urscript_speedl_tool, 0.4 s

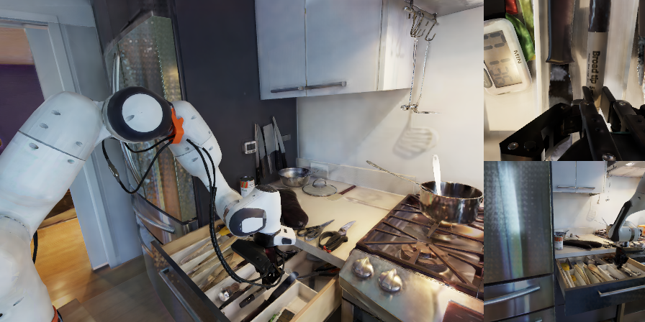R 34 600 668, -5 100 1, -64 -4 77, 14. Camera 506, -2 25 97, 100 8 0

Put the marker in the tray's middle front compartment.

speedl(in_tool([0.000, -0.003, 0.038, 0.00, -0.01, -0.01]), a=5)
rq_move(255)
